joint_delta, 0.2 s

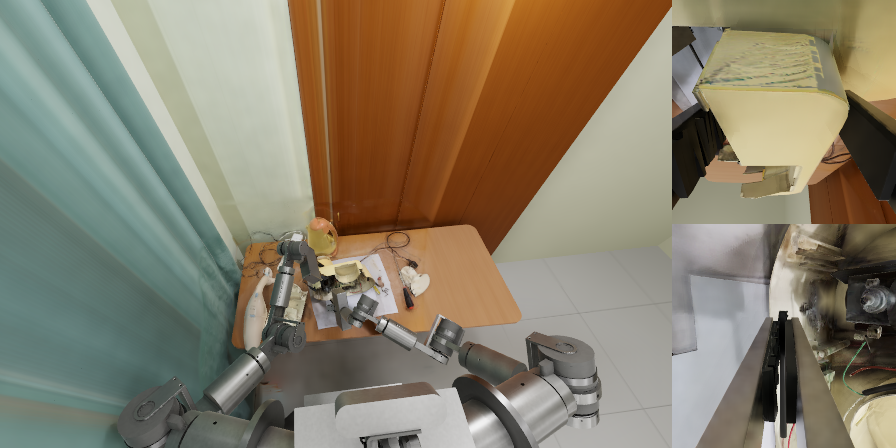R joints 136 -99 -132 -53 -6 63 -40, 526 60 54, 65 25 -72, 73 6 68, 4. L joints 25 111 -110 -45 8 95 -120, 626 91 162, 7 -50 -86, 99 14 0, 55. Camera -58 69 1350, 63 -4 -77, -10 -99 -3

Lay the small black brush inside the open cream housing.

R500496493507487491511496 L500500500500500500500490
